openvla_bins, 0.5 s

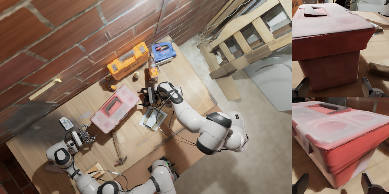R -63 15 1302, -90 16 40, -13 -99 8, 90. L -394 253 1278, 78 -41 46, 50 86 -7, 89. Camera 1373, 0 -8 -100

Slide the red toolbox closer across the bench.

128 128 128 128 128 128 254 128 128 128 128 128 128 255
